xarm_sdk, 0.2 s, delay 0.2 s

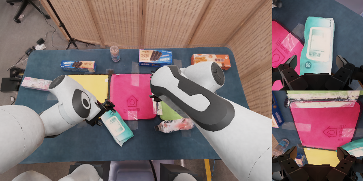R 454 -43 194, 18 48 -86, -98 0 -21, 85. L 305 167 84, -20 -41 -89, -73 67 -14, 85. Camera 193 17 838, 34 2 -94, 8 -100 1
right.set_servo_cartesian([453.8, -43.0, 193.7, -166.5, 28.2, -83.4])
right.set_gripper_position(849)
left.set_servo_cartesian([304.6, 166.9, 83.9, -170.7, -25.9, -136.3])
left.set_gripper_position(847)

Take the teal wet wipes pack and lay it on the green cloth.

right.set_servo_cartesian([453.9, -42.9, 193.6, -166.4, 28.2, -83.4])
left.set_servo_cartesian([293.5, 173.4, 84.6, -168.7, -26.6, -140.3])
left.set_gripper_position(850)
